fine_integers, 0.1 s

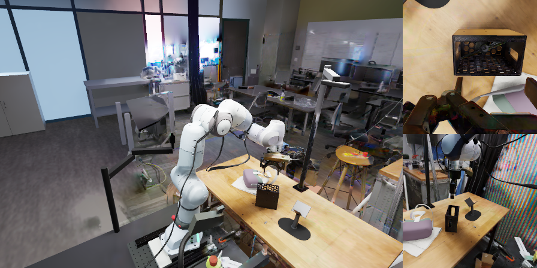R 566 -11 238, 2 0 -100, -68 73 -1, 77. Camera -408 -792 1020, 47 78 -40, 86 -52 0
56642,-1129,23756,-11445,29048,-51,7698

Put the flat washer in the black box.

55997,-1060,24205,-11533,29230,4,8815
